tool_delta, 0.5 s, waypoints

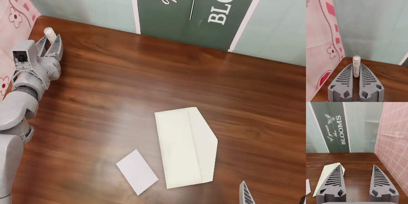R 255 586 0, 19 38 90, 98 2 -21, 119. L -305 688 444, 0 43 90, 100 0 0, 26. Camera 745, 0 94 33, 100 0 0

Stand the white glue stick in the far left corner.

R500500500500500500499 L499500503500501501540
